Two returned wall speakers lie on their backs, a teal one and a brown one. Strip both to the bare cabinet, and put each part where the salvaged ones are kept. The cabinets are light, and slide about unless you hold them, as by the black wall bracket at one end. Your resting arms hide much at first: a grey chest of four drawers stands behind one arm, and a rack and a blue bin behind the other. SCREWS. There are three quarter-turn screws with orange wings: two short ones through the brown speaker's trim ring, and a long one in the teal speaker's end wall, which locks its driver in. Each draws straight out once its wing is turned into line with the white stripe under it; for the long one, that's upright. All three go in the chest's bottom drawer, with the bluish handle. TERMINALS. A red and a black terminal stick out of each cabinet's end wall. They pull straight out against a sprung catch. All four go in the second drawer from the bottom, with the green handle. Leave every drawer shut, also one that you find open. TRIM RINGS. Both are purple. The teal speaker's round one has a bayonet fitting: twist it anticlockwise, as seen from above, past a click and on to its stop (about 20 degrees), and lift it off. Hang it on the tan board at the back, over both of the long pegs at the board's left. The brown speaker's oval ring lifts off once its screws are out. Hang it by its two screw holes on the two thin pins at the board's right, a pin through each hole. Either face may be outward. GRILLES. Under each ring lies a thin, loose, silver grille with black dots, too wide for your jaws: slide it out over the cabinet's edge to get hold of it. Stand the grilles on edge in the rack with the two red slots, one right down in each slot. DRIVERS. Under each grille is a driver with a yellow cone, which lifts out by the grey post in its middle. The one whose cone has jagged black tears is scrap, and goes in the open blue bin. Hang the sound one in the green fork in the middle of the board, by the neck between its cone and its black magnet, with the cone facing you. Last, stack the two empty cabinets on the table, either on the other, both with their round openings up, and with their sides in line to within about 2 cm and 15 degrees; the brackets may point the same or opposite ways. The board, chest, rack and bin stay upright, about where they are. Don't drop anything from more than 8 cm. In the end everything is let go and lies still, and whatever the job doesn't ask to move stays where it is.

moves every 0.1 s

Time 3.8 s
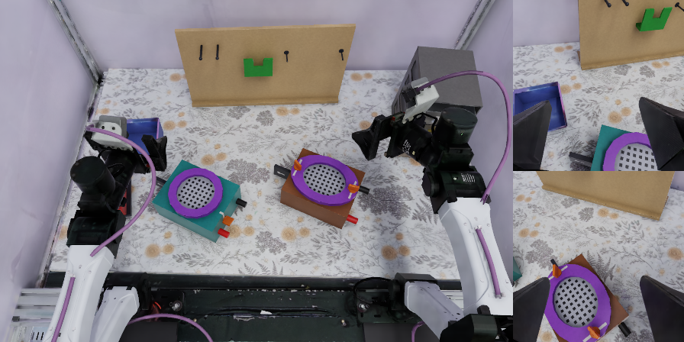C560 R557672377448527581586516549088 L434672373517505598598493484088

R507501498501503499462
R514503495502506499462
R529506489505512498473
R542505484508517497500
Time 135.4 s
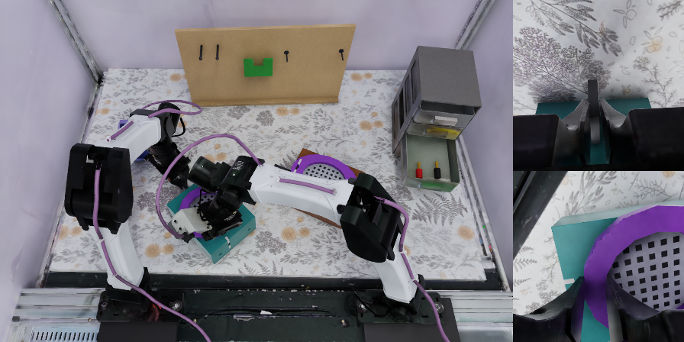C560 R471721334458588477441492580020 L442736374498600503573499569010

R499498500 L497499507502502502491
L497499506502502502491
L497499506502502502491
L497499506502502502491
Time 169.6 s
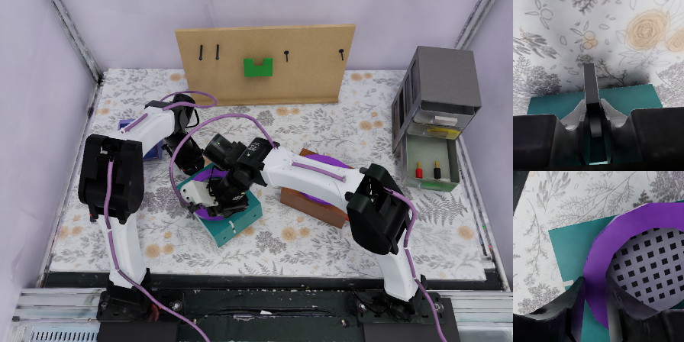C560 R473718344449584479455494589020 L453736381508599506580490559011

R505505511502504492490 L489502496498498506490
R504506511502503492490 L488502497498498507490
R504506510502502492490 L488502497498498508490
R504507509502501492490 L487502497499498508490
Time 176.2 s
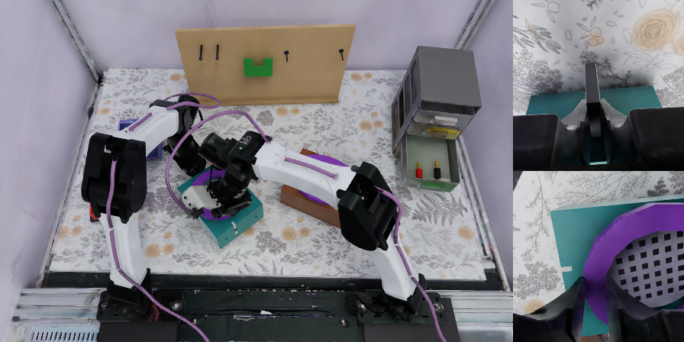C560 R477719345461589477443497582020 L453736380503600504578495562011

R499494504501496503490 L498500501501503501491
R498494503501497502490 L498500501501503501491
R497495502 L498500501501503501491
R496496502 L498500501501503501490
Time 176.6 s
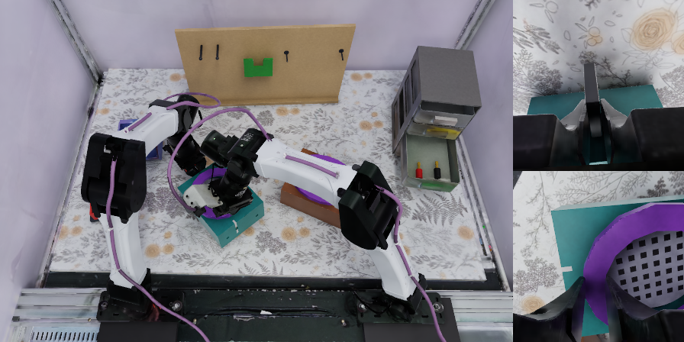C560 R477718346461589475441497581020 L453736381504600504579495561011

R496497502 L498500501
R497498502
R497498502
R497498501
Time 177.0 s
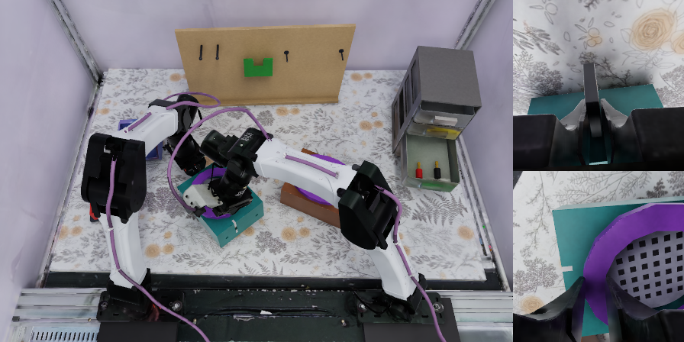C560 R477718346461589475440496580020 L453736381504600504580494560011

R497498501
R498498502 L498501500
R498498501
R498498501
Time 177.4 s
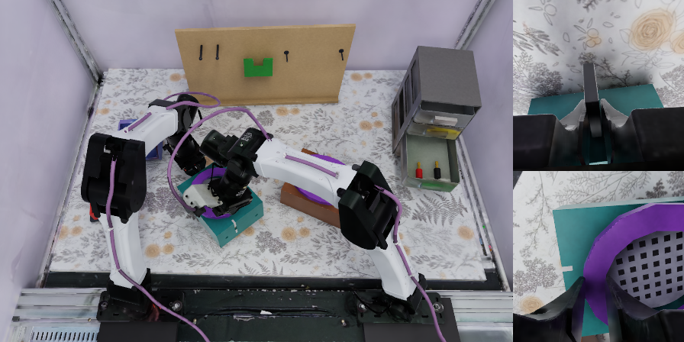C560 R477718346461589475440496580020 L453736381504600504580494560011

R498499501 L498501500
R498499501 L498501500
R498499501
R498499501
R498499501
R498499501
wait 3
R500499502 L498500498
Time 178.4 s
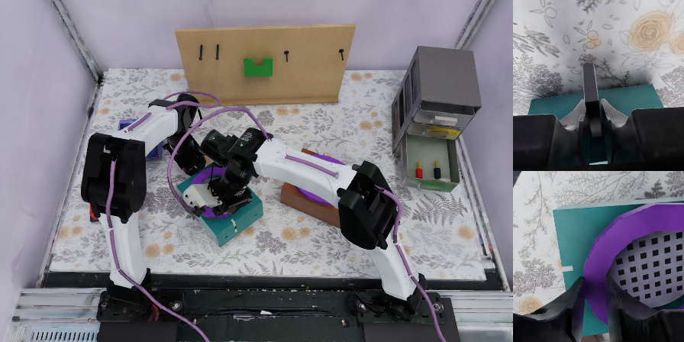C560 R477718346461589476440496580020 L453736381503600505580494559012

R501500503 L497501496499501500490
R503500503 L496501495
R504501504500499500490 L495501494499502500490
R504501504 L496501494
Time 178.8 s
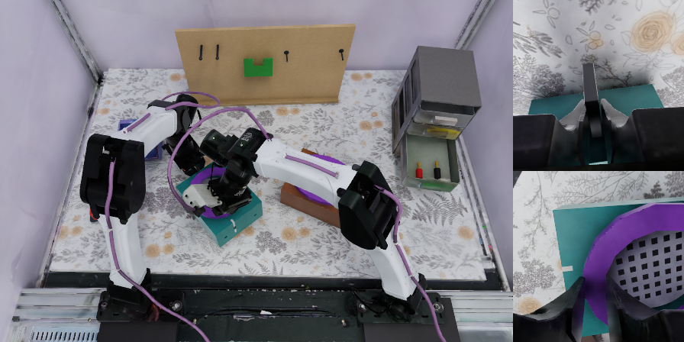C560 R476718346460588475440495580020 L452736381503600506580494559012

R504501505 L497501494498503500490
R505501505 L498501495498503500490
R505501505 L499501495498503500490
R505501505 L499501495498503500490
R505501505 L499501495498503500490
R505501504 L499501495498502500490
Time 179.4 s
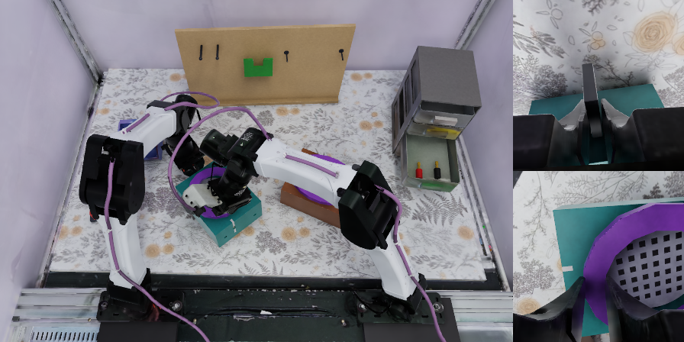C560 R476718346460588475439495579020 L451736381503600506581494559012

R505501504 L499501495
R505501504 L500501495
R504501503 L500501495
R504501503 L500501495
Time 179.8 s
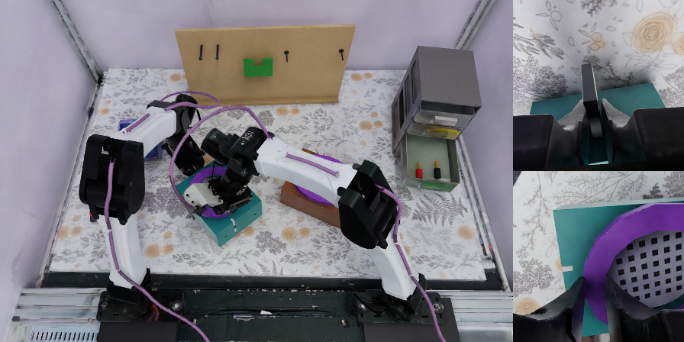C560 R477718346459588474439495579020 L451736381503600507581494558013

R504501502 L500501495
R504501502 L500501495
R503501502 L500501495
R503501502 L500501495
R503501502 L500501495
R503501502 L500501495
R503501502 L500501495
R503501502 L500501495
R503501502 L500501495
R503501502 L500501495
R503503502 L501501496
R503505502 L502501497498499499490
R503506502 L502501497
R504508502 L502501497
R505508502500500498490 L502501497
R505508501 L502501496
R505508501 L502501496
R505508501 L502501496497499499490
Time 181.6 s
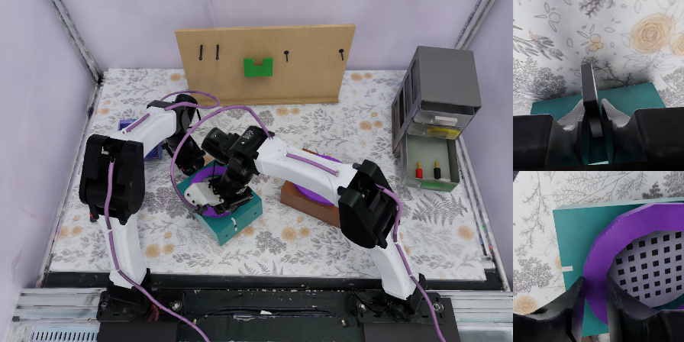C560 R477718347460588474438495578020 L451736381503600507581494558013

R505508500 L502501495497499499490
R505508500 L502501495497499499490
R505507500 L502501495497499499490
R505507500 L502501495497499499490
R504507500 L502501495497499499490
R504508500 L502501495497499499490
R504507500 L502501495497499499490
R504507500 L502501495497499499490
R504507500 L502501495497499499490
R504507500 L502501495497499499490
R504507500 L502501495497499499490
R505510499 L502501495497499499490
R505513499 L502501495497499499490
R505513499 L502501495497499499490
R505513499 L502501495497499499490
R506512499 L502501494497499499490
R506511500500499498490 L502501494497499499490
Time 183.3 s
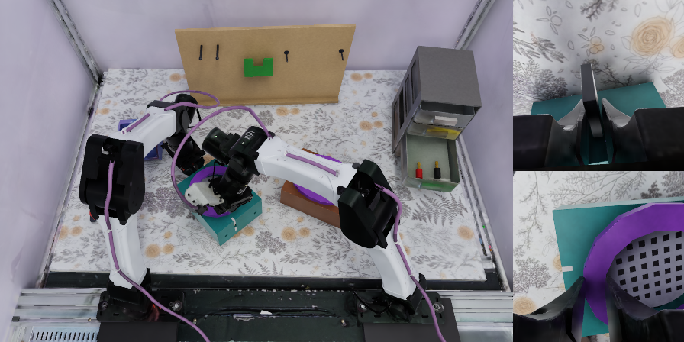C560 R477719348459588475438494578020 L451736382501600508581494558013

R507509499 L503501494496499498490
R508505498499499497490 L505500493496499498490
R507504498499499497490 L505499493496499497490
R507504497499499497490 L505500493496499497490
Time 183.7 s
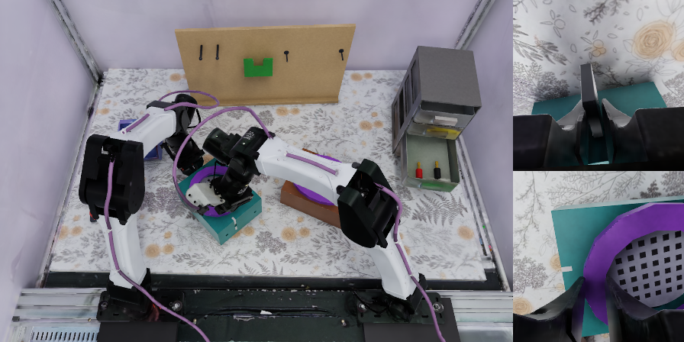C560 R477719348459588475437493578020 L450736382501600508581495558014

R507504497498500497490 L504499493496499497490
R507504497498500497490 L505500493496500498490
R507504497498500496490 L505500493496500498490
R507504497498500496490 L505499493496500498490
R507504497498500496490 L505499493496499497490
R507504497498500497490 L505499493496499497490
R507504497498500496490 L505500493496499497490
R507504497498500496490 L505500493496500497490
R507504497498500496490 L505499493496500497490
R507504497498500496490 L505500493496500498490
R507504497498500496490 L505499493496500498490
R507504496498500496490 L504500493496500498490
R508504496498500496490 L503500494496500497490
R508504496497499495490 L503499494496500497490
R509504496497499495490 L503499494496501497490
R509503496496499495490 L503499494496502497490
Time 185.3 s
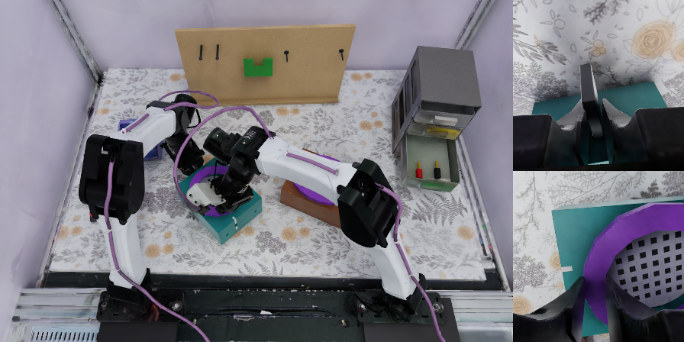C560 R477719348459588475436493577020 L450736382501600508581494558014

R509504496496499494490 L502500494496502498490
R508504495496499494490 L502500495496502498490
R508504495496499494490 L501500495496503498490
R509504495496499494490 L501500495496503498490
